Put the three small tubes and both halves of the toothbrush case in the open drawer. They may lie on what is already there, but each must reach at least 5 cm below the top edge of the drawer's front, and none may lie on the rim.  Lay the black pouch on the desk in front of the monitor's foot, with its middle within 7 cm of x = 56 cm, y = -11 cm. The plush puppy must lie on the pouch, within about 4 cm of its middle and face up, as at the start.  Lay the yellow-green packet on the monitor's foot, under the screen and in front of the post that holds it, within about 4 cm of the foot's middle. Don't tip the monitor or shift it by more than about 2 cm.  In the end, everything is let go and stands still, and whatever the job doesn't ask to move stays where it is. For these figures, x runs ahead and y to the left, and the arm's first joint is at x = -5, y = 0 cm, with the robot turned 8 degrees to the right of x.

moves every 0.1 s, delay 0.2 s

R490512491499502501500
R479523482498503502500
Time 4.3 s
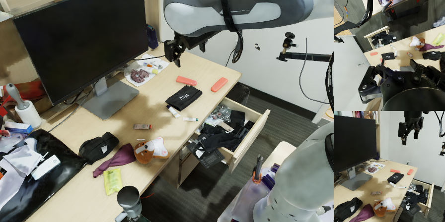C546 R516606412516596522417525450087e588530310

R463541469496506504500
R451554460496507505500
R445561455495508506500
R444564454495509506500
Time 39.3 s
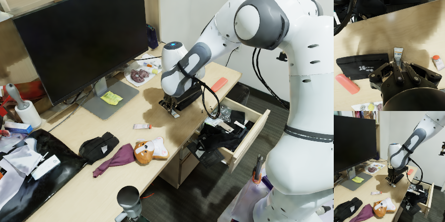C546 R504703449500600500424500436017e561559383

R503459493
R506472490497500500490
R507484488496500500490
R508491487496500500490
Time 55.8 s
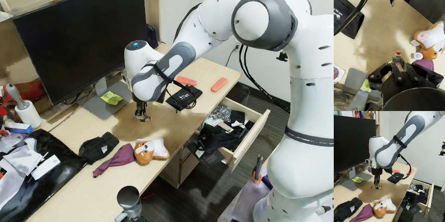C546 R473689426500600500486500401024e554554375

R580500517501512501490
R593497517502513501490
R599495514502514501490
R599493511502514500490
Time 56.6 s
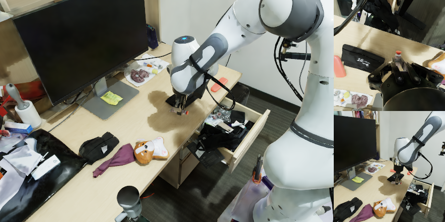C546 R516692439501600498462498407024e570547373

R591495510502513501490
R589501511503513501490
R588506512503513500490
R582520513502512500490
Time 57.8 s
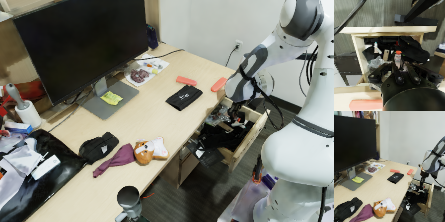C546 R578716451498600500435499424024e590558385

R489560516508499509490
R491544514506499506490
R492532514504499504490
R492519511503498502490
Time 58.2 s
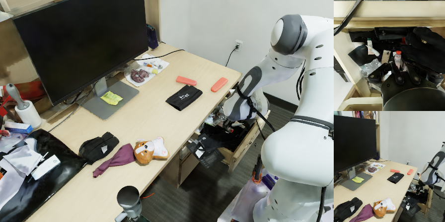C546 R575742454489599509435499424024e595581398

R493511508503498502490
R494506505502498501518
R494504504502498501518
R494504503502498501518
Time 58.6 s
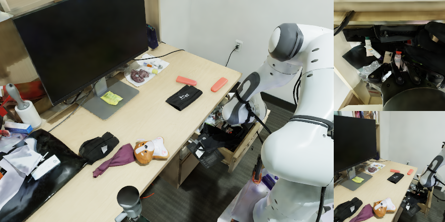C546 R575747457487599510435499424024e596587400

R494504502502498501511
R494503501
R496502500
R498500501
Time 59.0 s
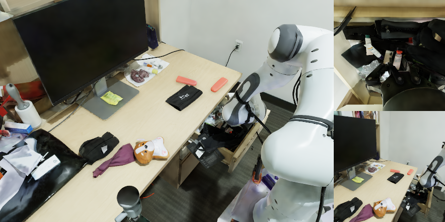C546 R574748458487598511437500423042e596588400

hold
hold
hold
hold
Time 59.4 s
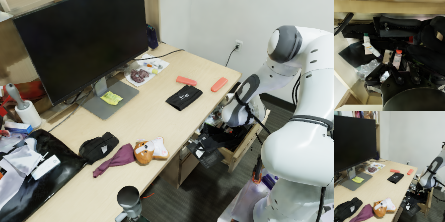C546 R573748458486598512437501422042e597589400

hold
hold
hold
hold
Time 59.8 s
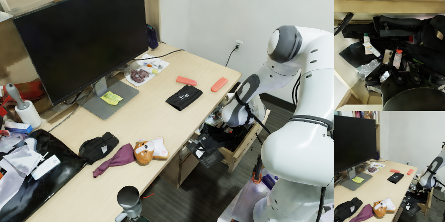C546 R573748458486598512436501423042e597589400

hold
hold
hold
hold
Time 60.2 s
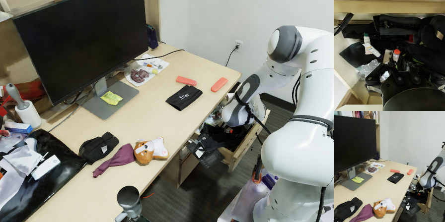C546 R573748458486598512436501423042e597589400

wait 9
R500499498
R500500498
R500500498
hold
hold
hold
hold
hold
R502482499
R502465498
R510441492494500493500
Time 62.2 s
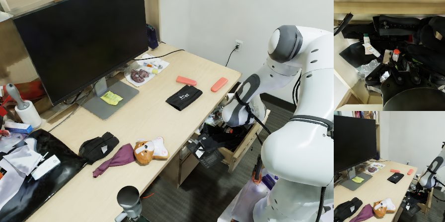C546 R573748458486598512436500423042e597589400

R517423485488500486500
R515412482489490485525
R509407481493480487525
R502412479496472492522
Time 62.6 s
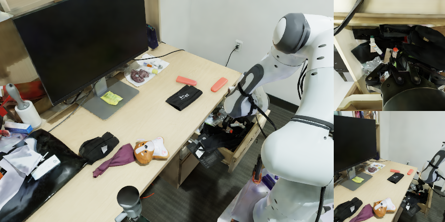C546 R576735456492599506438499422043e596576395

R498420478498467496513
R496433486499462498500
R496443495500459499500
R494455512500457500500
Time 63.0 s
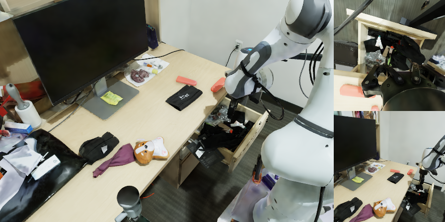C546 R576709453500600500461500408067e592556382

R491462526500456501500
R488472546501455501500
R486479564501455502500
R484488581501456502500
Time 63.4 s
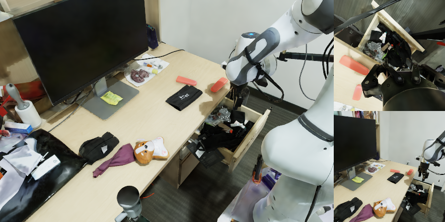C546 R575694454501600499503499400067e594548374

R482498594500457503500
R481508597499458504500
R481515596498459504500
R482519580498467504500
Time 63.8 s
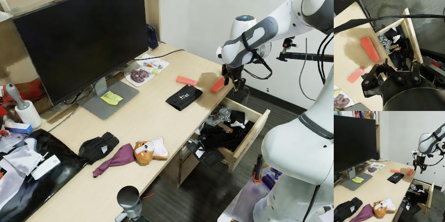C546 R573687468504600501541499409067e596551377

R483519566499475504500
R485517545499485504500
R488514531500491504500
R490511521500495503500
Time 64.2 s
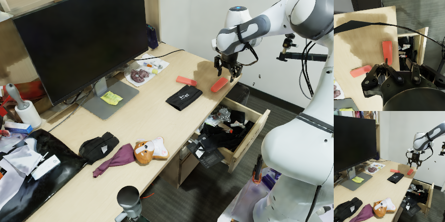C546 R570687489503600500571498429067e598564388

R491508515500497503500
R492507512500498503500
R491507511
R492506511
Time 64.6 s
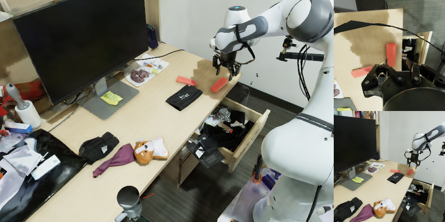C546 R569689494502600500575499434067e598569392

R494505509
R497502506
R499499503
R500498500
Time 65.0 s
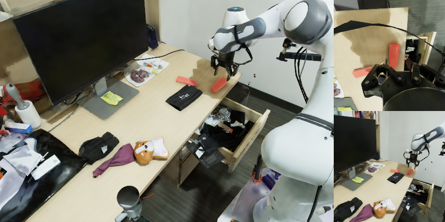C546 R567691496500600500576500435067e598572393

R500497499
R500498498
R500498497
R500498497
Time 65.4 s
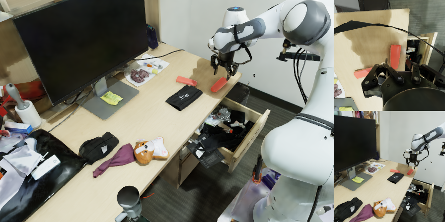C546 R567691497500600501576501435067e598573394

R500498497
R501498497
R501498497
R501498497
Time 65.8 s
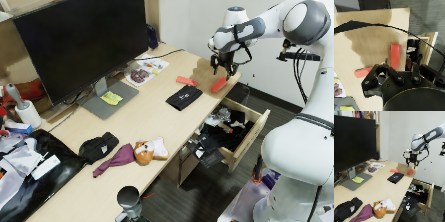C546 R567691497499600500576501435067e598573394

R501498497
R501498497
R501499497
R501500497
R501500498
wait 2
